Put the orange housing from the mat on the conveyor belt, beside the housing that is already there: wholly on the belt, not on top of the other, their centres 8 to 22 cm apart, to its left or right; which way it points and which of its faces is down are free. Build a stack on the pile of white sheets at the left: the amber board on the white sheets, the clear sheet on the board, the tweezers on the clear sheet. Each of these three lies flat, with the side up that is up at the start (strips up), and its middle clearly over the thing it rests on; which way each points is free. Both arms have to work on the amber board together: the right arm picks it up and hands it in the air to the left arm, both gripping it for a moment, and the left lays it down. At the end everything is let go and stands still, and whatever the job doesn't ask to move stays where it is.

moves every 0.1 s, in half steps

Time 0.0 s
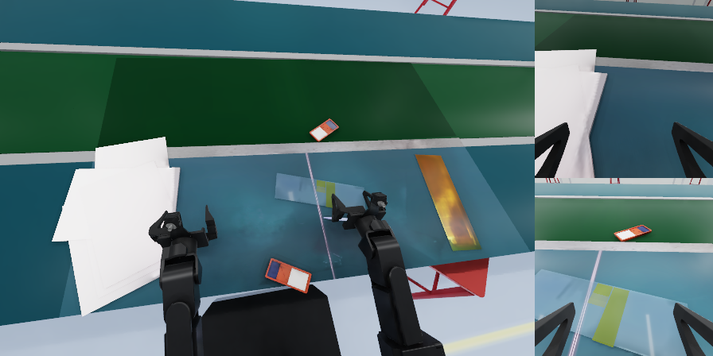C564 R576642308487536592599500514099e604640191 L461643292485537592598498517099e470640172

R494500489498494500500
R485502476498486498500
R472504443495472495495
R460510415491458493495
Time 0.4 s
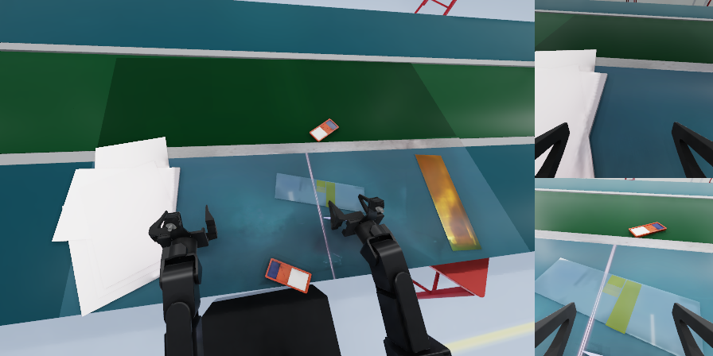C564 R571643302474539588596499528096e609638188 L461643293485537592598498517099e470640172

R449508395491448491492
R445504391491444491495
R444504389491444491492
R444504389491444491495
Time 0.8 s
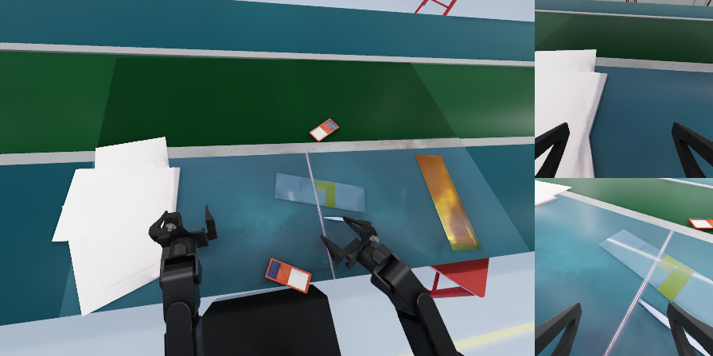C564 R559644281445547569577497564085e624631181 L461643293485537592598498517099e470640172

R440512386489444490494
R440518386489444490500
R440526388489446492500
R445532391489450492500
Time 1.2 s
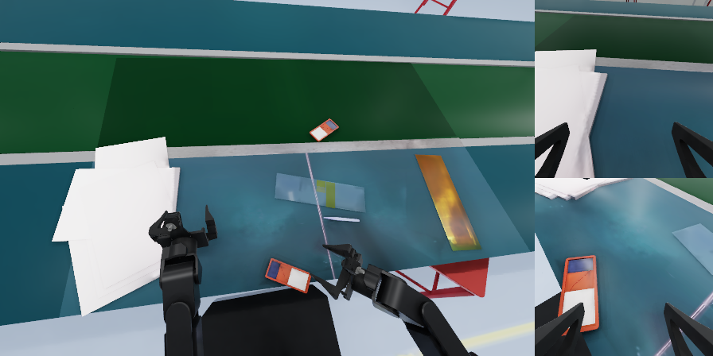C564 R547648259426554540546498589080e634626183 L461643293485537592598498517099e470640172

R461526419491464495500
R476518446494478497500
R491510476496490497500
R498506490
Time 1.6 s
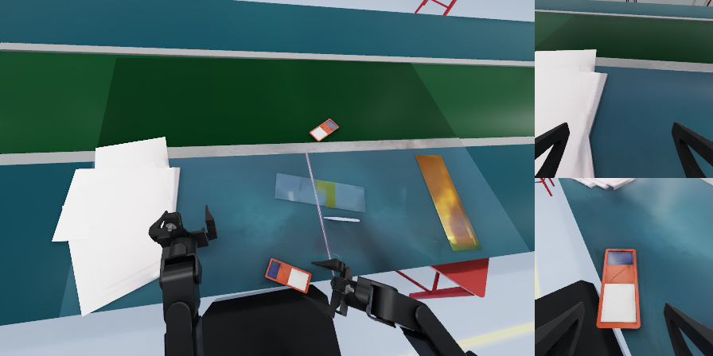C564 R542651250422556528534500594080e636625184 L461643293485537592598498517099e470640172

R503504496
R501504496
R501504496
R501504496
hold
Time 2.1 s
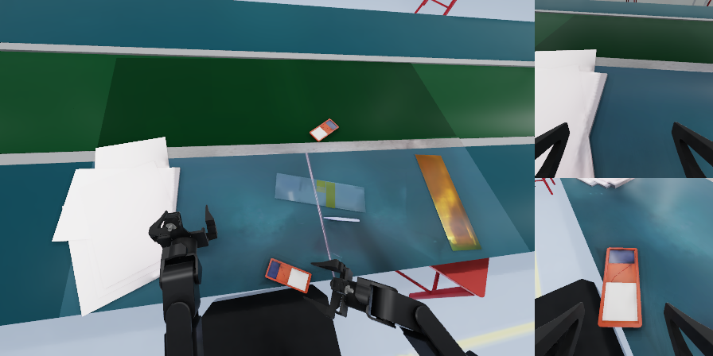C564 R542651249423557527533500594080e636625184 L461643293485537592598498517099e470640172

hold
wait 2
R496516499
R490530501
R488546498
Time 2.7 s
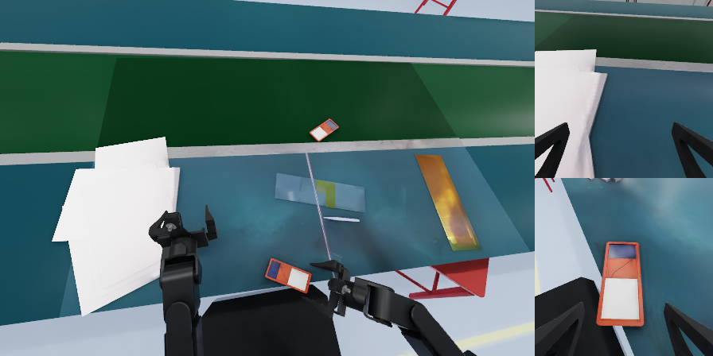C564 R542655249423558527533500594080e636625184 L461643293485537592598498517099e470640172

R482546497
R486538498
R492526499
R496512501
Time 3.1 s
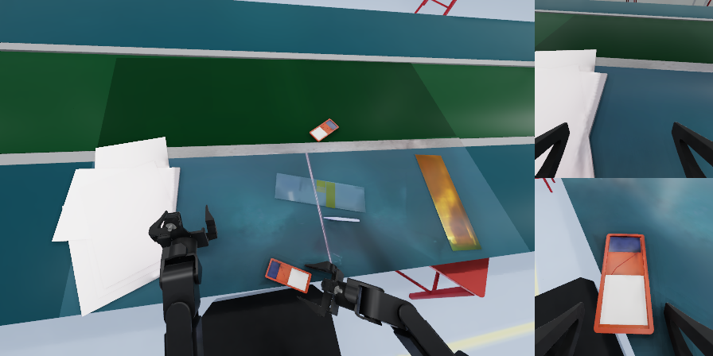C564 R540660249422557527533500594080e634627184 L461643293485537592598498517099e470640172

R498510502
R498510502500502500462
R498510502500502500462
R496510497498502498477
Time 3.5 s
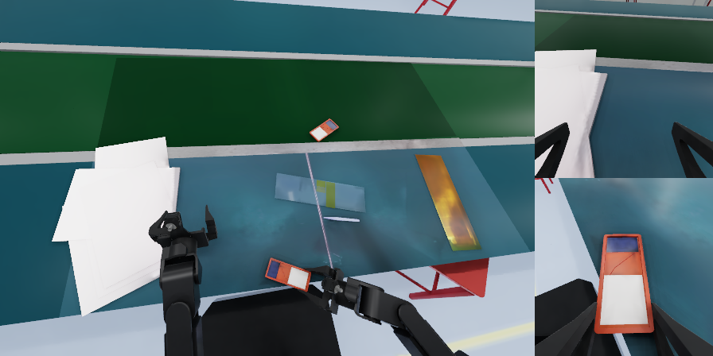C564 R540660250422556528534499594052e634627184 L461643293485537592598498517099e470640172

R497510495496500497491
R497510495498500500491
R497510495498500500491
R497510495
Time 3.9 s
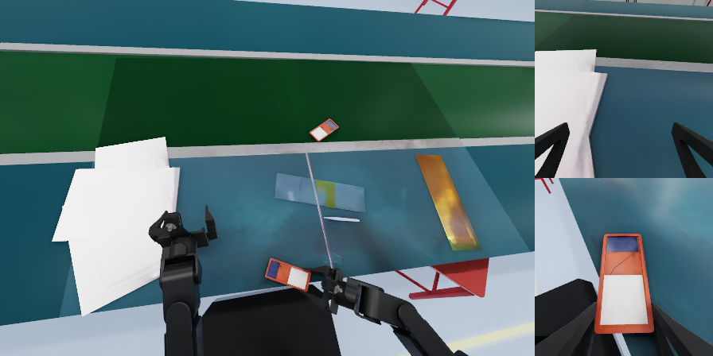C564 R540660250422556528533499594052e634627184 L461643293485537592598498517099e470640172

R496508497
R497498495
R497488495
R486460502
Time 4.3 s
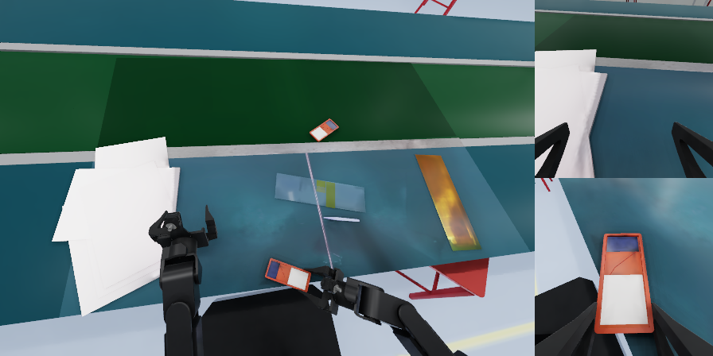C564 R540660249424559527534501594052e633627184 L461643293485537592598498517099e470640172

R474434508
R468426513505500505490
R465428517509500507490
R476454509507498507490
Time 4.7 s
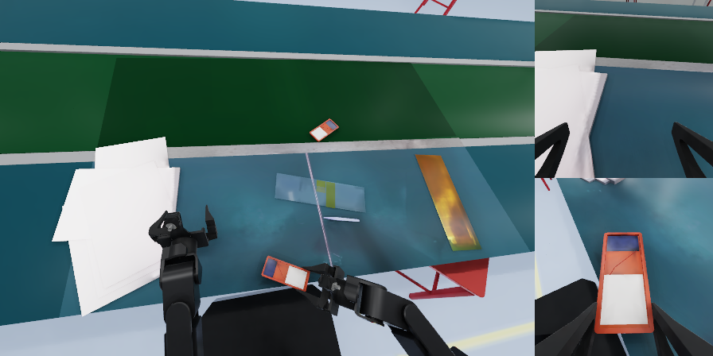C564 R537652250424560527534501594052e630629186 L461643293485537592598498517099e470640172

R487472504505498507490
R493482505
R493482505
R493482505
R493482503
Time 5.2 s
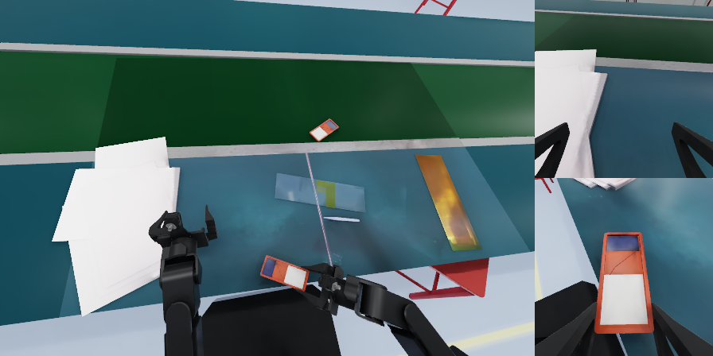C564 R536650251424559527534501594052e630629187 L461643293485537592598498517099e470640172

R495486503
R498492502
R498496502
hold
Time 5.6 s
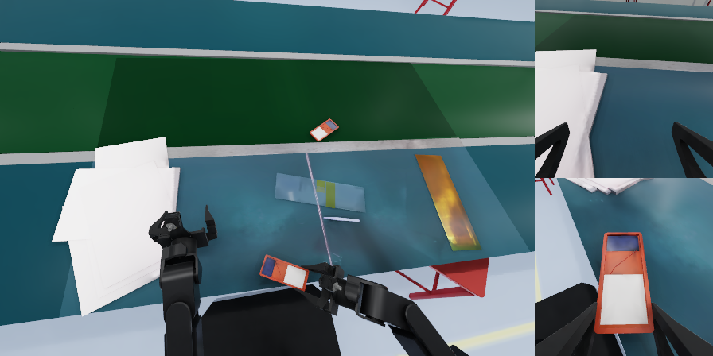C564 R535649251423558527534500594052e630629187 L461643293485537592598498517099e470640172

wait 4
R502500516500506500490
R504500531500510500490
R506500570500520500490
R515504605498530498490
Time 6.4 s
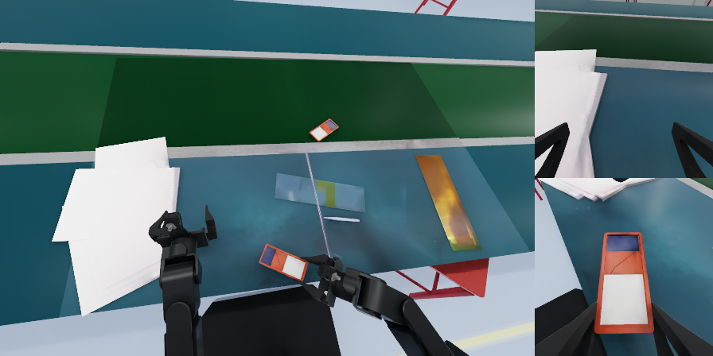C564 R535647259425557535542500591052e626631190 L461643293485537592598498517099e470640172

R519506632498538498490
R518508640498542500490
R517512642498542500490
R518514640496542499490
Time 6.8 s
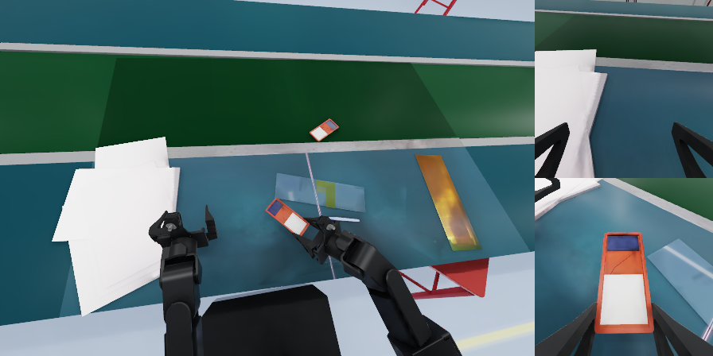C564 R537646287438556555566500575052e614636201 L461643293485537592598498517099e470640172

R522514641496542497490
R520514640496542499490
R520514640496540499490
R518518638494540499490
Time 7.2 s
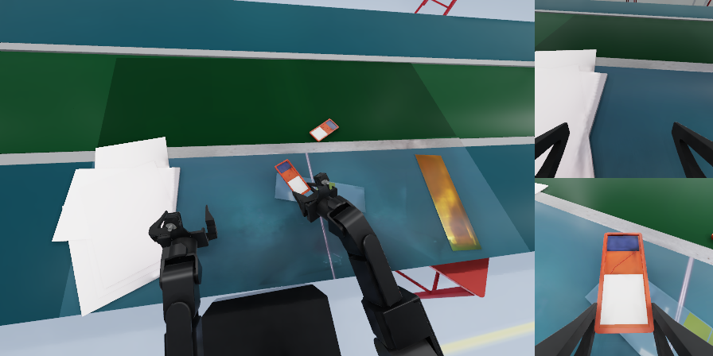C564 R540645316457555571585499552052e600637217 L461643293485537592598498517099e470640172

R520518638494542499490
R516520636494540499490
R515524632492538499490
R517530630492538501490
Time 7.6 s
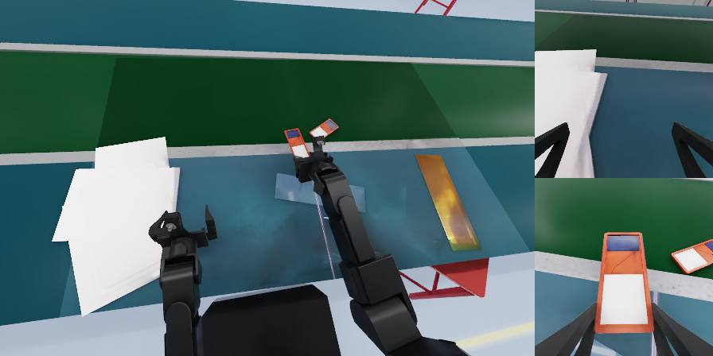C564 R543644345479554581597500526052e586631236 L461643293485537592598498517099e470640172

R511542619492530501490
R507556606490522499490
R505576590488512496490e481422598
R502588579486504496490e485406603
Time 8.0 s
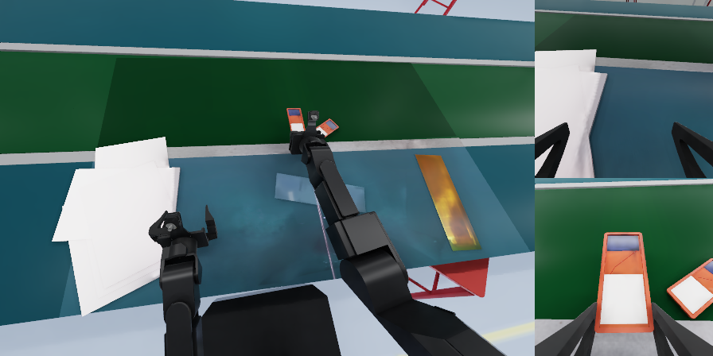C564 R541648368488552584599503513052e578617256 L461643293485537592598498517099e470640172

R504590553487500492490
R511588534485502494490
R508580503482502497490
R504570486484502498490
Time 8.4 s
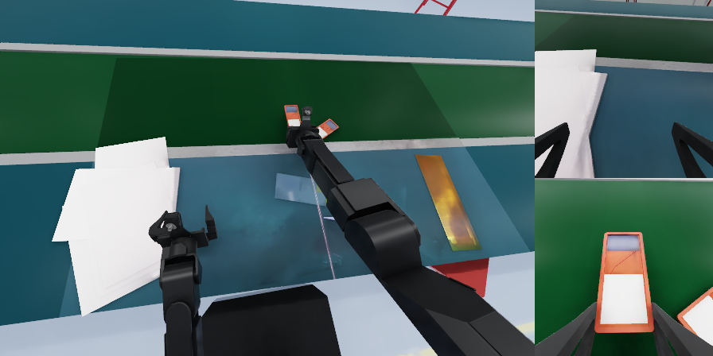C564 R542655377489553584599500513052e575600271 L461643293485537592598498517099e470640172

R505556479486502498490
R507544479488502500490
R506528487494502501519
R506524489494502501519
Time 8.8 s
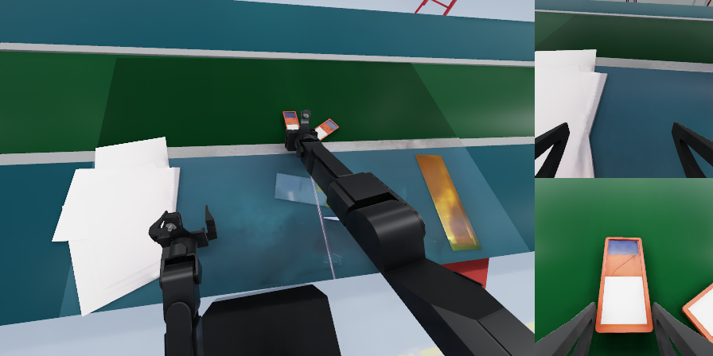C564 R542658376489555583599500513062e573595274 L461643293485537592598498517099e470640172

R506524489494502499514
R505524491
R503520492
R503514496
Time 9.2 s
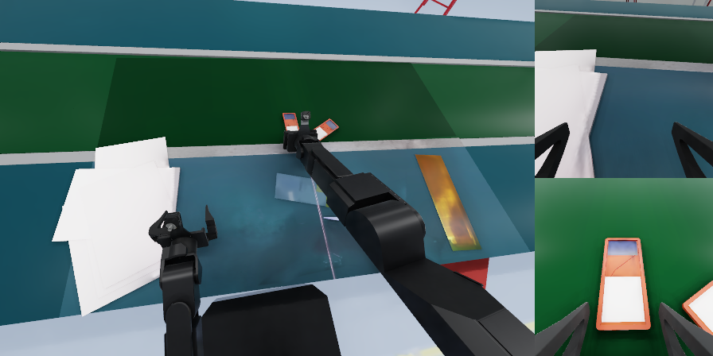C564 R542660375490556582599500513070e573595274 L461643293485537592598498517099e470640172

R503510496
R502510498
R502508498
R502508498
R500508498
R500506500
R502504500
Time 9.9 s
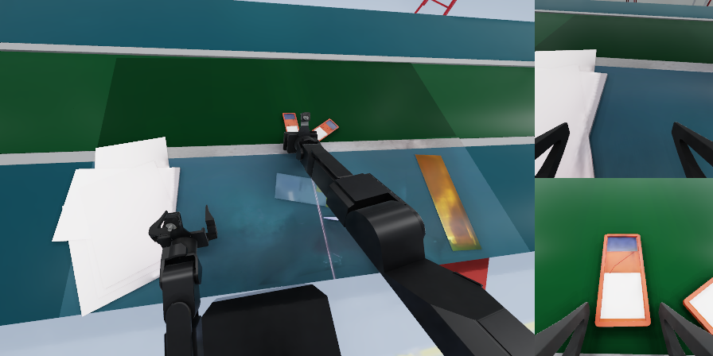C564 R542661374490557582599500513070e573595274 L461643293485537592598498517099e470640172

hold
hold
R500490498
R501480496
R511446479e535630412
